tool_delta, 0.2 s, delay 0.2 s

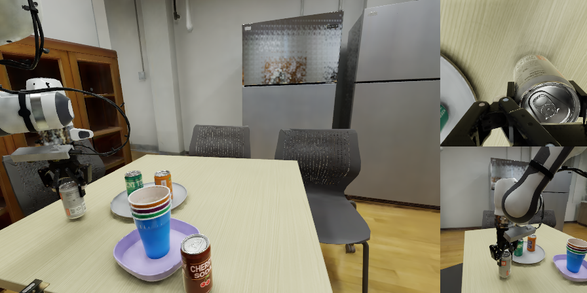R -477 301 612, 1 100 1, -99 1 -12, 59. Camera 384, -1 26 97, 100 4 0

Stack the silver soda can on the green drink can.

R476436402499501508460
